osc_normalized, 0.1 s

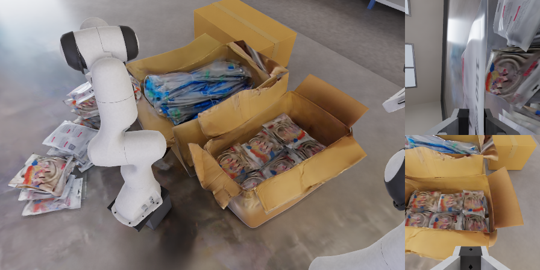R 618 -305 614, 17 44 -88, 93 -37 0, 0. L 256 897 354, -4 91 -42, 2 -42 -91, 6. Camera -297 -109 1257, 52 34 -78, 54 -84 0

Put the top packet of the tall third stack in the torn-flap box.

[-0.001, 0.003, -0.002, 0.000, 0.000, 0.000, 1.00, 0.014, -0.046, 0.076, 0.017, 0.002, -0.019, 1.00]
